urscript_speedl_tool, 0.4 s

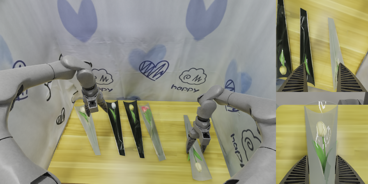R 326 916 443, -1 97 -25, -100 0 4, 80. L -242 758 603, -3 99 12, -96 0 -26, 94. Camera 937, 0 70 72, 100 1 0

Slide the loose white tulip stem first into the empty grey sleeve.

speedl(in_tool([-0.002, -0.001, -0.001, 0.00, 0.00, 0.00]), a=5) # right
rq_move(97) # right
speedl(in_tool([0.000, 0.000, 0.000, 0.00, 0.00, 0.00]), a=5) # left
rq_move(54) # left
